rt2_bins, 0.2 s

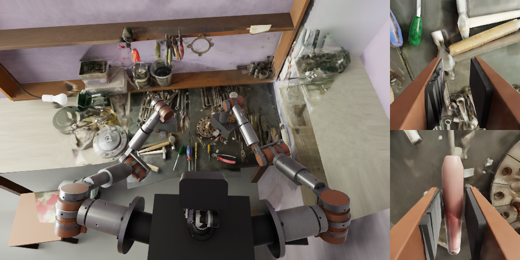R 544 -116 61, -5 1 -100, 75 66 -3, 18. L 496 205 150, 0 -1 -100, 1 100 -1, 21. Camera -149 17 1300, 51 1 -86, 3 -100 0

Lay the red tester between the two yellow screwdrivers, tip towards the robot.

0 106 156 128 131 129 184 255 128 128 128 128 128 128 186
